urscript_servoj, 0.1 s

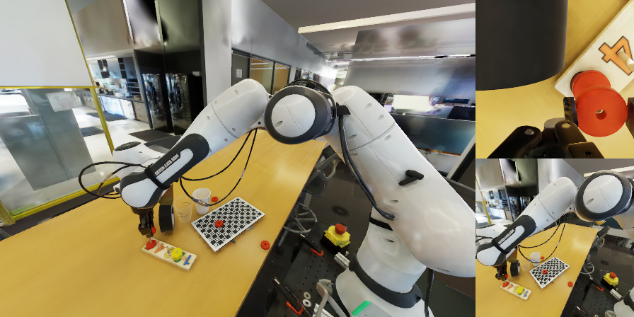R joints 16 46 15 -85 -16 131 -26, 639 340 92, 3 -1 -100, -89 46 -3, 36. Camera 108 450 609, 60 -67 -43, -74 -68 3
servoj([0.2839, 0.8053, 0.2609, -1.4793, -0.2858, 2.2822, -0.4502])
rq_move(145)

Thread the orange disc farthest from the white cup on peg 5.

servoj([0.2860, 0.8422, 0.2692, -1.4294, -0.2673, 2.2447, -0.4542])
rq_move(254)
